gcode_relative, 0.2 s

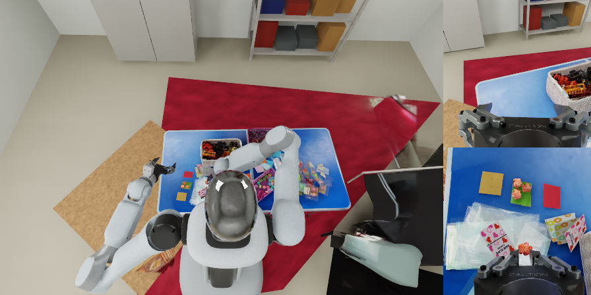R 345 95 79, 7 30 -95, 100 0 8, 18. L 417 316 242, 77 -24 -59, -30 -95 -1, 101. Camera -117 35 1432, 46 -2 -89, 0 -100 2

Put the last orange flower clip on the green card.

T1 G91 G1 X3.9 Y29.2 Z-4.1 A0.2 B-0.4 C4.6 S5.0
